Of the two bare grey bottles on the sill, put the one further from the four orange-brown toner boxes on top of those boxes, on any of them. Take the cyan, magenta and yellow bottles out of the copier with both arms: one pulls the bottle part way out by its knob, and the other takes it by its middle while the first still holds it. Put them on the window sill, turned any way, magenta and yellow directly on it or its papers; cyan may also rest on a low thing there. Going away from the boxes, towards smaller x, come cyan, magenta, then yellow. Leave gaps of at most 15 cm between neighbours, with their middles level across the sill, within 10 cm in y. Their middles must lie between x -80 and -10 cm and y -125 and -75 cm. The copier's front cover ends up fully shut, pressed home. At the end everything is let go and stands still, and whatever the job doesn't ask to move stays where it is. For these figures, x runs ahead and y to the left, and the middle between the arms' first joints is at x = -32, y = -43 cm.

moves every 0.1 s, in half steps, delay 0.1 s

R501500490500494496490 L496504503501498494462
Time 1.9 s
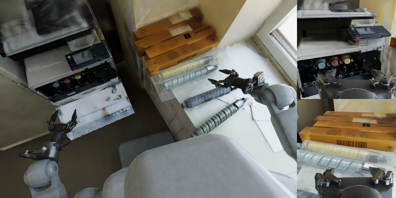C571 R585687351450558565579500561090e642643214 L396684302496528596600497505090e422693151

R504500482501490492490 L493506509503498490462
R510498467502482484493 L482514518505496478472e479490503
R514498453503474476500e498448482 L475518525508494469491e473488505
R517498448501472474500e499440480 L468530526506492468500
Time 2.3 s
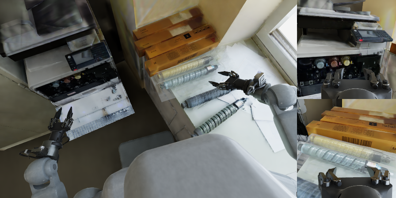C571 R586686345448562559570490571080e642640212 L394685306498524597598482507052e421693153

R517506442499472474500 L470530527506492467500
R515502443501470474500 L470524529506492465500e481506520
R515500445501470474500 L468524530506492465500e470494512
R513498445501470474500 L470528529506492467500
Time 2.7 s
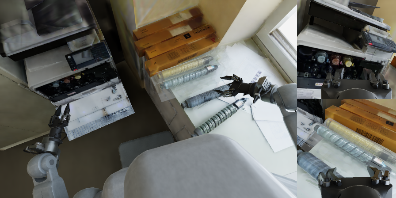C571 R589687334449571548549479584080e641633209 L388689311498520598590458510052e419695157

R513498445503470474500 L470530529506492467500
R513498445503470474500 L470526529508492465500e481504520
R513498445501472474500 L468524530508492465500e474496517
R513498445501472474500 L470532529504492466500
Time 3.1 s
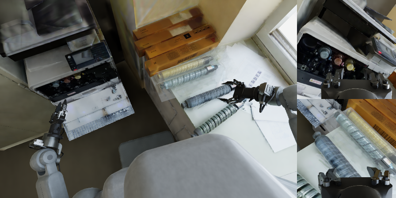C571 R592687323454580538525470592080e640628205 L382693317497514599576436511052e416697162

R511498445503470474500e487464474 L470528529506492467500
R513496445503470474500e483458472 L472524529508494467500e492514529
R515500441501470472500 L470526529508492465500e487508527
R515500441501470474500 L470528529506492467500
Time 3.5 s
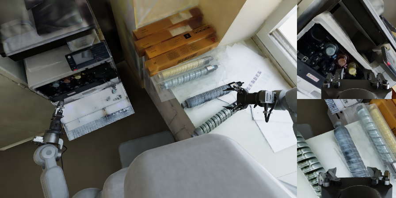C571 R595686312461587531498466594080e637623200 L376697323495509599558419510052e415700168

R511498443501470474500e476456467 L472528531506492465500
R513498445501472474500e470442464 L470526531506492465500
R515500441501472472500 L470526531506494465500e498516534
R515504447501470472500 L470524529508494467500e494512532
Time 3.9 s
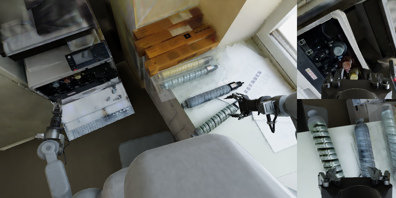C571 R598686301472593525471467590080e633615194 L371702329492505600534406508052e416705175

R510506453501470474500e466450467 L470526529508492467500
R505516462503474478500e465440471 L472526529508492465500
R509526463501482480500 L474524527506492468500
R503522474500488488500 L482518518502496480500e494502519
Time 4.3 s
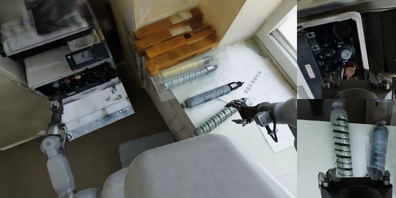C571 R600688294483596522450472582080e628608190 L365706334487502599511401504052e417708181

R497520490499494496500e486470498 L490512513501498488500e487496508
R496520498e489466505 L491508509501498490500
R501522492 L495506509503498490500
R499518496 L495506507503498492500
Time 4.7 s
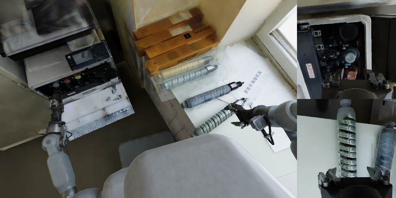C571 R599692293485596522447473580080e626605189 L363708336486502599503400502052e416708184

R498516498 L495506507501498494500e492496503
R496518500 L495504507501498494500e488494502
R496518500 L495504505501500494500
R494512499e500494504 L497504506
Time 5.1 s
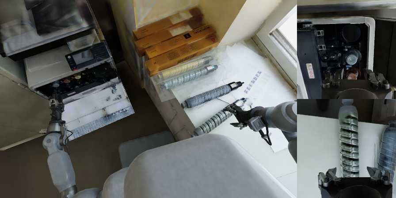C571 R600695293485596521447474581080e626604189 L362709337485502599499400501052e415708185

R496506500e498492502 L498502504
R498504498
hold
hold
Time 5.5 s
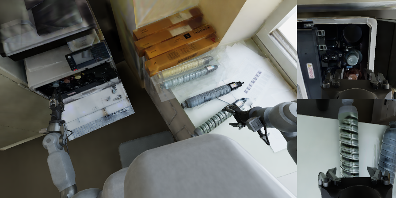C571 R599696293484596521447474581080e626604190 L361709337485502599498400501052e415708186

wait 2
R500510500 L495500511
R500520500 L489502521
R494534501 L482502534
R489542505 L477504541500498498500
R487546506 L478502544
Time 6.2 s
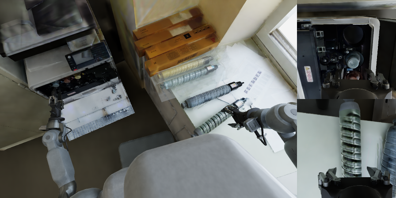C571 R599702293485596522447474581080e628604192 L358709344485501599497400501052e413708191

R487544506 L481502538
R487536506 L484504530e480494530
R487528504 L487504527e481492524
R492516503500498502460 L492502515500500502460
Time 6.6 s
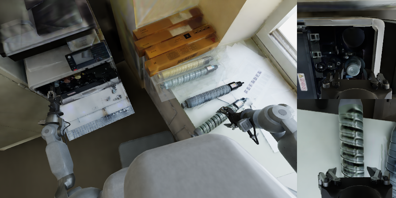C571 R598709295485596522447474581080e630606195 L355710350484502599497400501052e410708198

R494506501500498502460 L497500506500500500460
R498502502500498500460 L498502500500500500460
R500502498498498500460 L498500500500500500468
R500502498498498500460 L498500500500500500468
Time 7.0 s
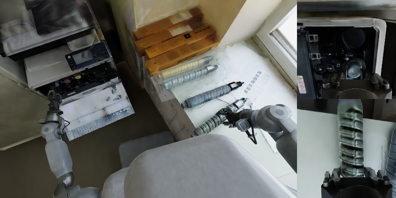C571 R597710295484596522447473580058e631606196 L355710351485501599497400501034e409707199

R500502500500498500460 L500500500500500500468
R500490500
R500478498
R497450510506502503490
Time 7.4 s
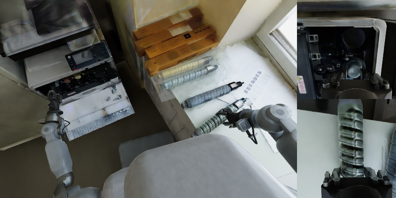C571 R597708294484596521446474580058e630606195 L355710351485501599497400501034e409707199

R494432519511502505490
R495430522515502506490
R493446527519502506490
R490456535523504511490
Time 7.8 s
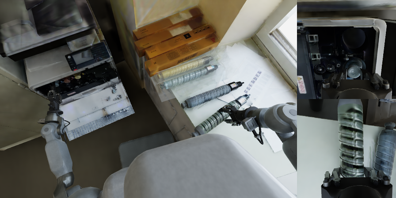C571 R595697298480594529449465578058e627608189 L355710351485501599497400501034e409707199

R481464540525502513490
R481468540525504513490 Le491494495
R474470549528504518490 Le489492493
R468470561534504520490
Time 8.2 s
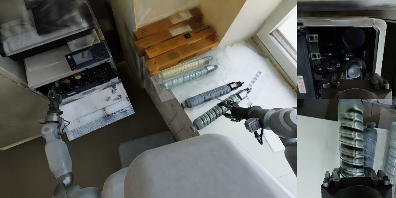C571 R591691306472585545455447571058e625614184 L355710351485501599497400501034e408707199

R479480540523502513490
R477482539519502512490
R471478557524502515490
R469480555522500515490e515552510
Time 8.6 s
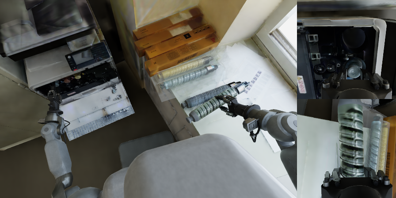C571 R586688316465573559462431562058e626622183 L355710351485501599497400501034e408706198

R469484555518500514490e521548523
R467482566520500515490
R465482568520500515490
R465484568517498512490
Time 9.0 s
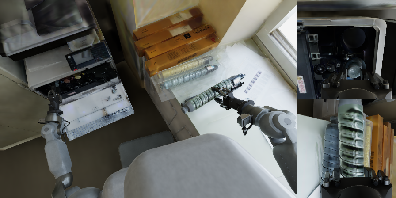C571 R580686328460561568469421552058e631629188 L355710351485501599497400501034e408706198

R467484570513498510490
R467484570511498509490
R465486570509496507490
R467488572507496507490
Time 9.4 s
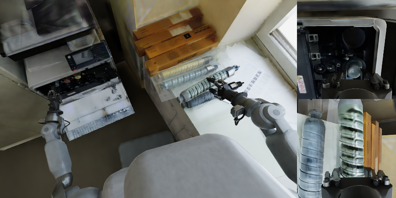C571 R575685341456554572473416547058e638633201 L355710351485501599497400501034e408706198

R467486572505498505490
R465486572
R461486572502496502490
R463486572
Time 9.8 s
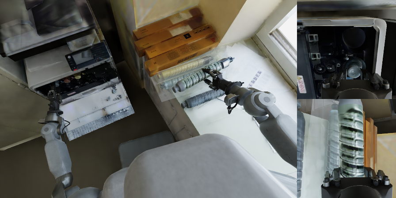C571 R570684354455552572475415546058e643635218 L355710351485501599497400501034e408706198

R467486572498496500490
R464486574494496499490
R464484574496498500490
R463484574494498497490 Le493494495
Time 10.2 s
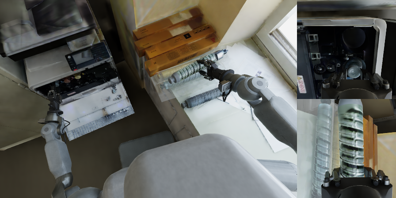C571 R565684368455556570474417549058e645635237 L355710351485501599497400501034e408706198

R463486574493498495490 Le493494495
R460480576493498495490
R459484573491500495490
R458484575489500493490
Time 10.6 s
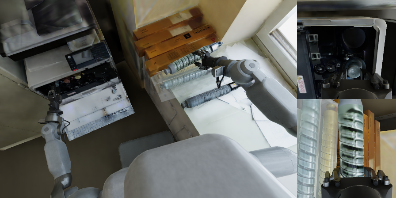C571 R560684379457563565471422555058e642635254 L355710351485501599497400501034e407706198

R457484573487500492490
R455482573485502492490
R454484575485502490490
R452482575485500490490
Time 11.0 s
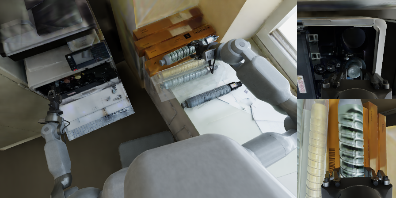C571 R554685393465575556466434567058e633634278 L355710351485501599497400501034e407706198

R453486573483500488490
R452490575481502488490
R451492568481502488490
R465490542491500493490
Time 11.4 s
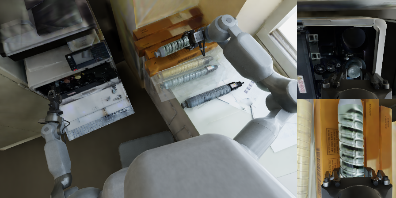C571 R548685406473585545462448576058e619630296 L355710351485501599497400501034e407706198

R470496532495500495490
R482508530491502495490
R480510532491502493490
R476506527493500495490e450476532
